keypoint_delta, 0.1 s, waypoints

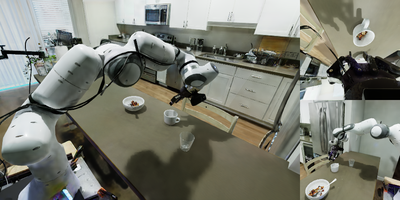R 167 480 834, -44 81 38, -72 -7 -69, 49. Camera 617, 1 49 87, 100 -2 0

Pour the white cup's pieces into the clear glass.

R501504500503501502496499496
